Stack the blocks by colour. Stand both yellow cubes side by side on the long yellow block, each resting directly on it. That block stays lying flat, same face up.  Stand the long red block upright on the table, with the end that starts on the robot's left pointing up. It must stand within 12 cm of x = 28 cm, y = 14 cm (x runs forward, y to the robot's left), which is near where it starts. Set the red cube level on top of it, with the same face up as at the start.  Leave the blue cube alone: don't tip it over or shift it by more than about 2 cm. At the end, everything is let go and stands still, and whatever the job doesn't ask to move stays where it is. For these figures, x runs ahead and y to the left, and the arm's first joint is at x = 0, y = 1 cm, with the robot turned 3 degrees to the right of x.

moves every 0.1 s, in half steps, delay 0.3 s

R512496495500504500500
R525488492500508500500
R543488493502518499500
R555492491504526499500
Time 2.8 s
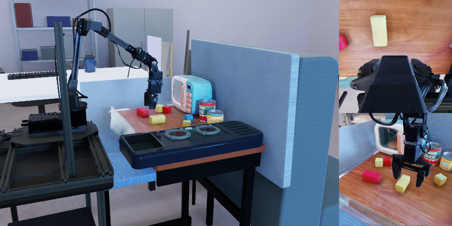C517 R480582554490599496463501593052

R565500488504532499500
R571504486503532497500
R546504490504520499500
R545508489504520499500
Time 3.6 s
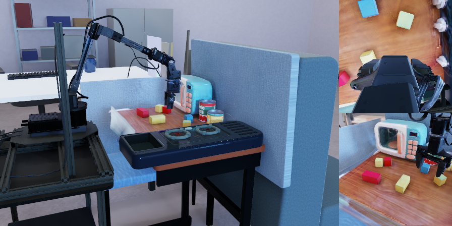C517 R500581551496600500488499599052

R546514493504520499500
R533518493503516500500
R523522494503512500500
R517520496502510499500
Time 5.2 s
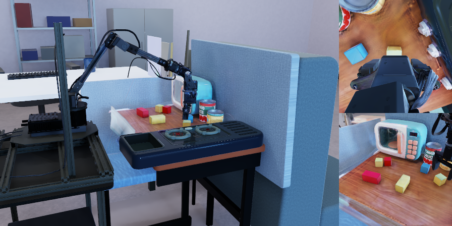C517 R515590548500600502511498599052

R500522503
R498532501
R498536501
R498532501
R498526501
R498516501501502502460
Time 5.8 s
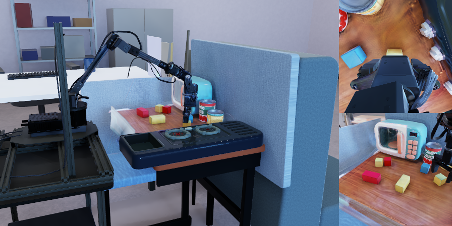C517 R515594548500600502511498599052

R498506501501502502460
R498500501501500502462
R498500501501500502472
R498500501501500502472
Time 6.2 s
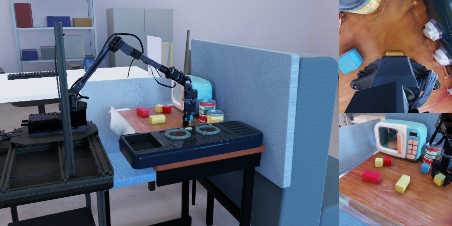C517 R515598548499600502511498599039

R500500500500500500472
R496478508
R493454514502498499490
R481448521502482499490
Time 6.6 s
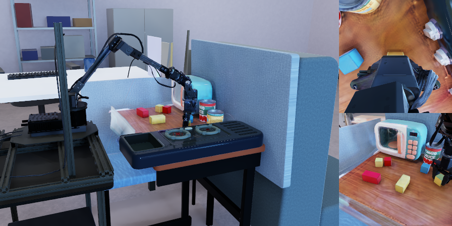C517 R515598548499600503511497599029

R470448527502468499490
R459454541502462499490
R451462548500462497490
R444468551500460497490
R442472553500460497490
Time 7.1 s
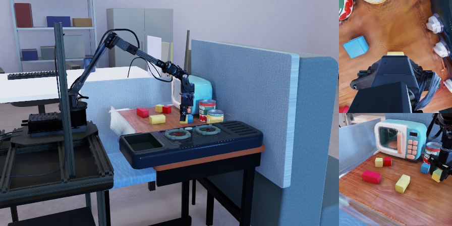C517 R511592551498600503500497600029

R445478550500462497490
R453482544502468496490
R463488533500474497490
R470494527500478497490
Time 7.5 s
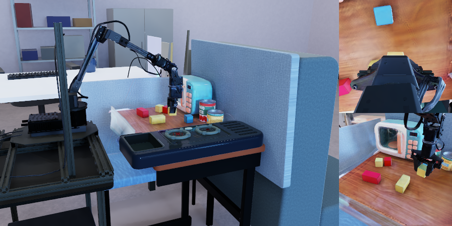C517 R500587559496600502475497597029

R476500525500482497490
R478502521500486497490
R483500517500486497490
R490498510502490499490
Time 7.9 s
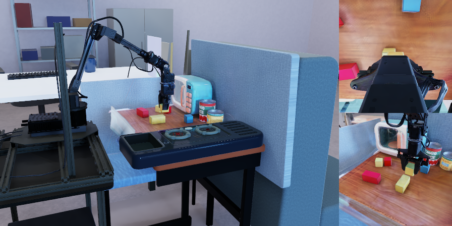C517 R492586565496600502461497592029

R498502507
R499506506
R498510501500498500490
R498512501
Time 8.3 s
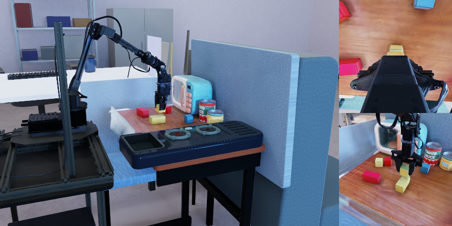C517 R490587567496600502456497589029

R498512504498496501490
R500506503
hold
hold
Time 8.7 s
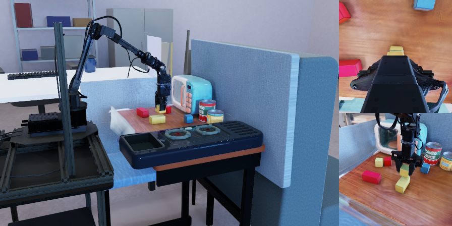C517 R490587567497600503455497589029

hold
hold
hold
hold
hold
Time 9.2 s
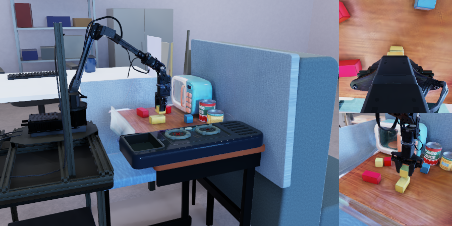C517 R490588567497600502455497589029

hold
R500508497499500498490
R502514496497498497490
R503514497
R499512496
R499508498500500500524
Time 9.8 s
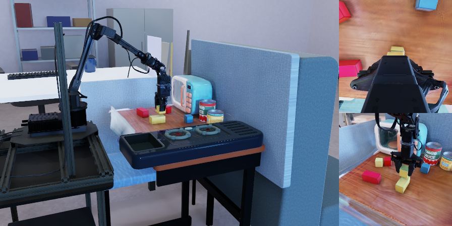C517 R490588568497600502454497589029

R499504498500500500524
R499502498500500500521
hold
hold
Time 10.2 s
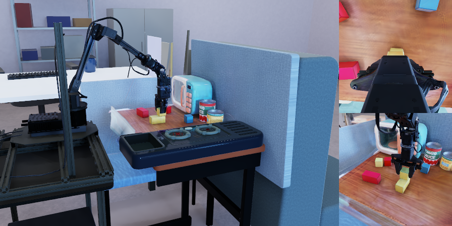C517 R490590568498600502454497589040

hold
hold
R503476500
R504448502500500497500
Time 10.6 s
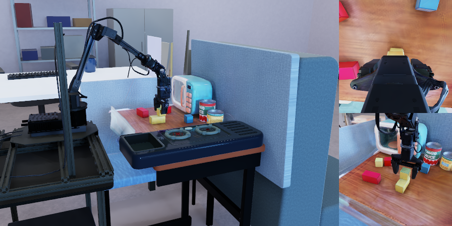C517 R490590568498600502454497589051

R502436509500512497500
R506430516502524496500
R501454530502532499500
R497482541498536501500
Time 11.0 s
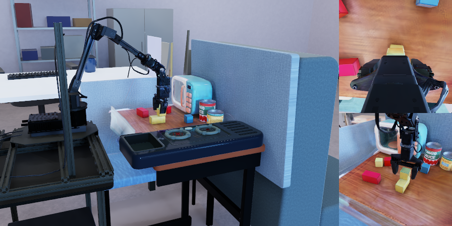C517 R489590567495600501454497589051

R494494549498536501500
R494496552498536501500
R495502551498536501500
R497504549498536501500
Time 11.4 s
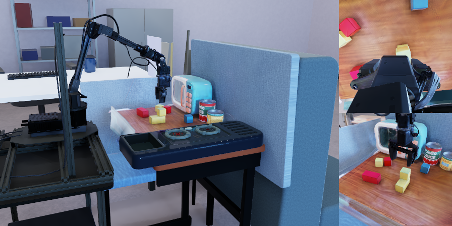C517 R490579574499600503477497597051

R497504549498536501500
R494506549498536501500
R495508548500536500500
R495510548500536500500
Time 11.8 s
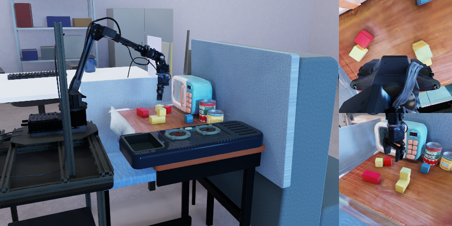C517 R489580583500600503504497600051

R495512548498538501500
R495514548498538501500
R494516546498536501500
R495516541498532501500
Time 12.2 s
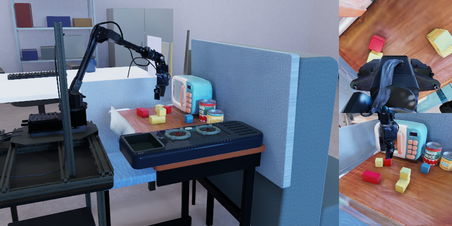C517 R489582593501600504531496595051

R496510527498520501500
R498510520498514501500
R500512518500516500500
R501512517500514500500
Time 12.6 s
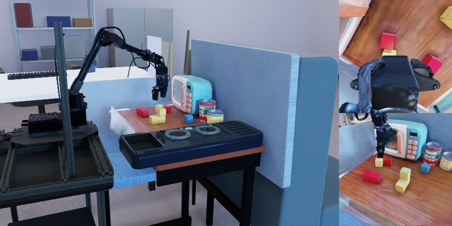C517 R488585601502600504553496585051

R500510516500510500500
R502504512502508499500
R499506506
R498510501500502500500
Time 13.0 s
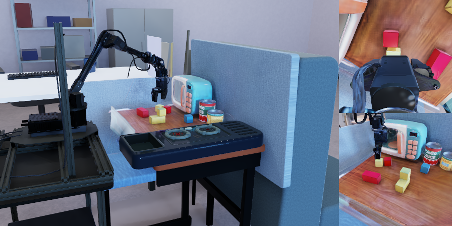C517 R488588604501600504560496580051

R499512498
R499510498498502501500
R499506498
hold
